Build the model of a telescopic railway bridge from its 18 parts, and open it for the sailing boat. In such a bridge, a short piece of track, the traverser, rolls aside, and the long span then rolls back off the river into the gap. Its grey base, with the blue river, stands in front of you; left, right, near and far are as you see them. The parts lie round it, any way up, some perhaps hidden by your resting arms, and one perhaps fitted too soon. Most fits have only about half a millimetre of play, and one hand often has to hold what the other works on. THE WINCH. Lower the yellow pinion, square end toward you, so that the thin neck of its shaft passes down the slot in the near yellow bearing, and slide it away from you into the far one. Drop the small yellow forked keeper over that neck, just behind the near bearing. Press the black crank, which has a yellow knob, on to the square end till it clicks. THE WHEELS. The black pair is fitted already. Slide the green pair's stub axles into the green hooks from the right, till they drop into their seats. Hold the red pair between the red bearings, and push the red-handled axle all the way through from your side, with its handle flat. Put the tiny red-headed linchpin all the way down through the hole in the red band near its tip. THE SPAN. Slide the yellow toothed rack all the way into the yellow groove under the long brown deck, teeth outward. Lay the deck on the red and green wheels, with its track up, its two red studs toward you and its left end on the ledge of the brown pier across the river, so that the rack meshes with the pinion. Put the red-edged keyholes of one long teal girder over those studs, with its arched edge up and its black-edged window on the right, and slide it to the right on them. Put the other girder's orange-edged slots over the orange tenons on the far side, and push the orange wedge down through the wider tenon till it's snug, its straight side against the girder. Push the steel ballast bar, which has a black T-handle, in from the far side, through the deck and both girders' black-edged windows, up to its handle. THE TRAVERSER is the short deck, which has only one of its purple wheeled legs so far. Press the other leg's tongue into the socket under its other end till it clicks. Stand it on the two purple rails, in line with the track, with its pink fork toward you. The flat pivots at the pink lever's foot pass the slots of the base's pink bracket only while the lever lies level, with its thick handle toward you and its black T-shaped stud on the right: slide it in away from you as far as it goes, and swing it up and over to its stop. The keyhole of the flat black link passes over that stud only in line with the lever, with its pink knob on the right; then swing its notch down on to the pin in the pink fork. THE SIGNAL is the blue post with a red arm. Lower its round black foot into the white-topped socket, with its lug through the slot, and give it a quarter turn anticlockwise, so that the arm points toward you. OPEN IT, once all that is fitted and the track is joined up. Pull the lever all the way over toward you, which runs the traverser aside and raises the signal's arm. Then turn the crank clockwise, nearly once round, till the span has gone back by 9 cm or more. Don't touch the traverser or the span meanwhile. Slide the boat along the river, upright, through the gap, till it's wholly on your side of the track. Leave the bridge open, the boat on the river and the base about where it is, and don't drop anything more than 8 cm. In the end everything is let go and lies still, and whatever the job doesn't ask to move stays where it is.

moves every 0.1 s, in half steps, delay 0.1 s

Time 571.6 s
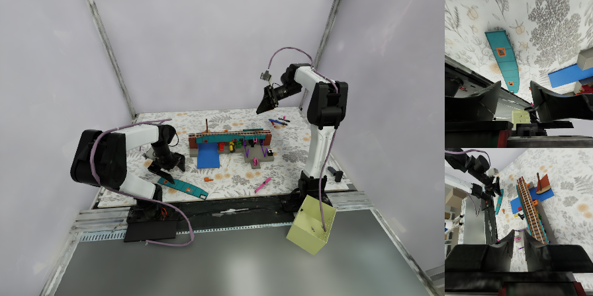C543 R541619440409540495514544589021 L452669384501600507541493591072

L493530468485490503500
L492524469486492501500
L494518476489494501500
L494514479492496501500
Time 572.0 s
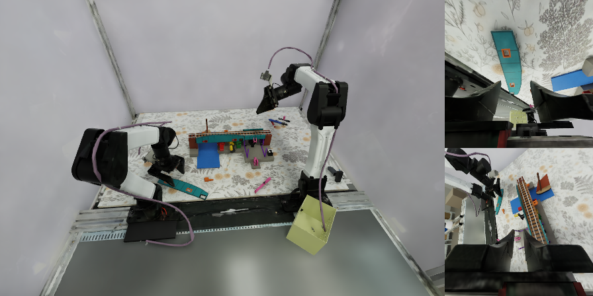C543 R541619440409540495514544589021 L451671382501600504539496592072

L494512476490496502500
L494512476490496502500
L492512475489496501500
L494510476490496502500
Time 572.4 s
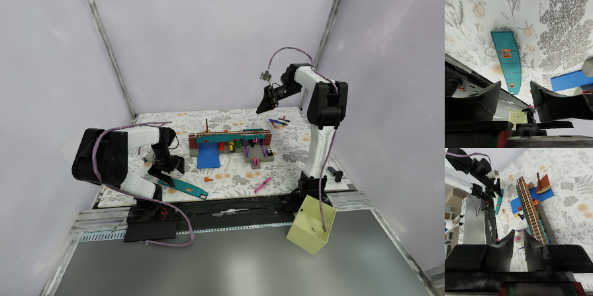C543 R541619440409540495514544589021 L451672381501600503538497592072

L496506483492498501500
L499504489
L499502492
L499500492
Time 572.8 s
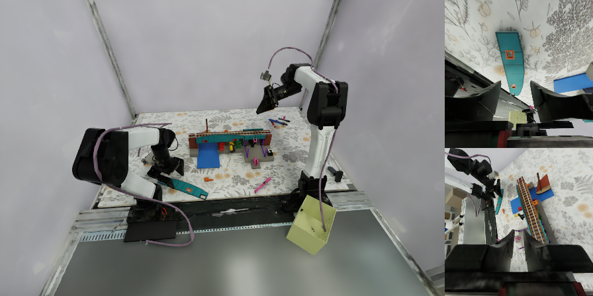C543 R541619440409540495514544589021 L451673380500600501537499593072

L500500494
L500500494
hold
hold
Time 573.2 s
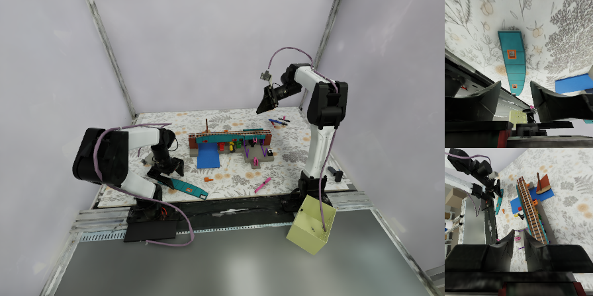C543 R541619440409540495514544589021 L451673380500600500537500593072

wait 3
L499506502
L497512503502500501500
L498518506
L499520510
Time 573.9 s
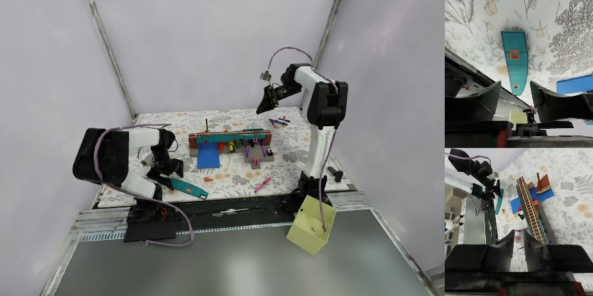C543 R541619440409540495514544589021 L450674378500600497537503593072

L500520516507500501500
L502514520510500501500
L502514520510500501500
L502514520508500499500
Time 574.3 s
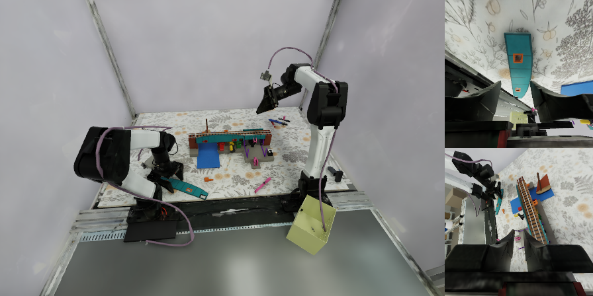C543 R541619440409540495514544589021 L450677377500600497537503593072

L500514518507500501500
L500514518507500501500
L502508520507500501500
L500506518507502501500
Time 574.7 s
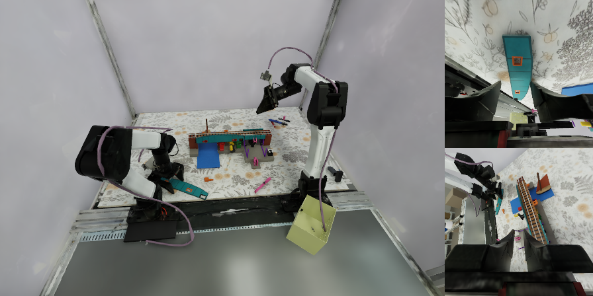C543 R541619440409540495514544589021 L450679378500600497537503593072

L501502517507502501500
L500502516507500501500
L500502516507500501500
L500502516507500501500
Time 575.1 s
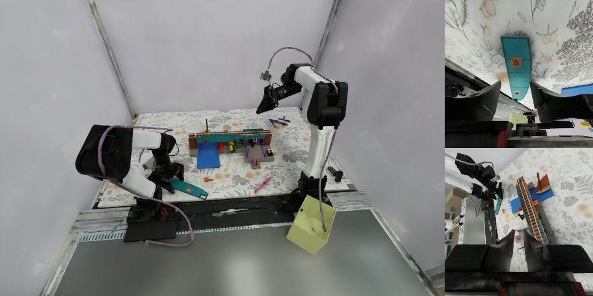C543 R541619440409540495514544589021 L450679378500600497537503593072

L500500513507500501500
L499500510
L499500504
hold
